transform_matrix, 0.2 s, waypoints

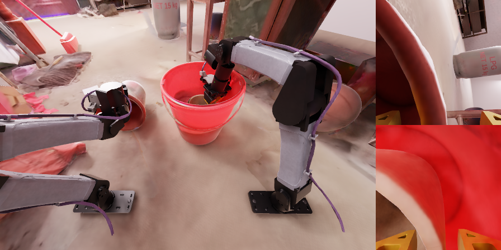R 386 -98 160, 12 12 -99, 49 -87 -5, 24. L 375 312 216, 89 42 -16, 26 -18 95, 52. Camera -88 9 562, 64 1 -77, 0 -100 -1
right matrix: 0.864 0.489 0.118 0.386 0.476 -0.871 0.123 -0.098 0.163 -0.050 -0.985 0.160; gripper: 0.024
left matrix: -0.373 0.256 0.892 0.375 0.888 -0.181 0.423 0.312 0.270 0.950 -0.159 0.216; gripper: 0.052

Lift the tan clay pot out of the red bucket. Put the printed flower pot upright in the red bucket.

right matrix: 0.863 0.489 0.125 0.386 0.475 -0.871 0.124 -0.098 0.170 -0.047 -0.984 0.160; gripper: 0.000
left matrix: -0.372 0.256 0.892 0.375 0.888 -0.182 0.423 0.312 0.271 0.949 -0.160 0.216; gripper: 0.009
